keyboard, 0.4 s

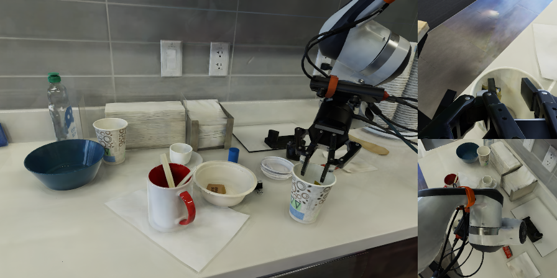R 236 286 458, -42 61 -67, -85 0 53, 36. Camera 407, 3 44 90, 100 -7 0

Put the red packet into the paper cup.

> d21 r14 w33 i6 e7 l8 z18
